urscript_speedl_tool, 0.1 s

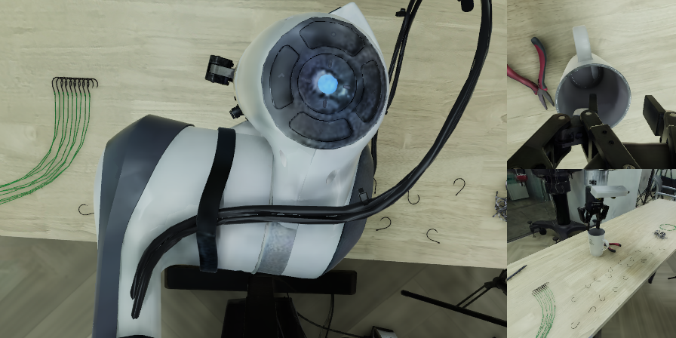R 2 594 18, -10 100 2, -96 -10 25, 50. Camera 751, -2 99 -15, 100 2 0

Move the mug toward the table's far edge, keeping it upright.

speedl(in_tool([-0.017, -0.134, -0.020, 0.00, 0.00, 0.00]), a=5)
rq_move(112)
